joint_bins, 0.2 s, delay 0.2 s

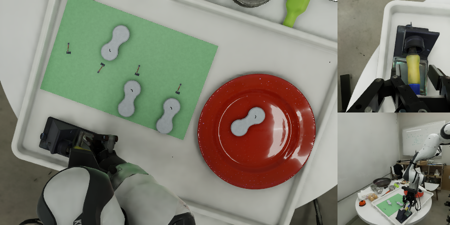R joints -10 41 20 -124 74 159 36, 519 150 61, 13 55 -82, 98 -21 1, 48. Camera 725 -34 855, -15 2 -99, 2 -100 -3

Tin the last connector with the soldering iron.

128 128 128 128 128 128 128 0
